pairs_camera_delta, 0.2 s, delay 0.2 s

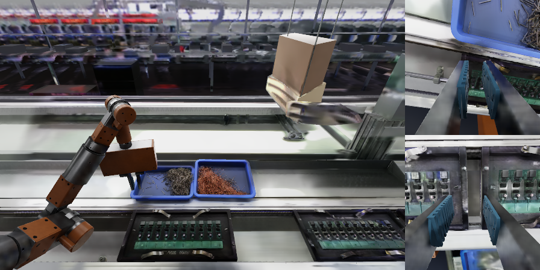R 683 255 569, 0 68 74, 100 -1 0, 33. L -223 166 646, 0 85 53, 98 -11 17, 14. Base. Camera 607, 0 -85 -53

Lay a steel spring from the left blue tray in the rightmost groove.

R: position x=+0 y=-5 z=-5 rotation rx=-0.2 ry=+0.0 rz=+0.0 grip=+1 | L: position x=+0 y=+0 z=+0 rotation rx=-0.1 ry=-0.1 rz=+0.1 grip=+1
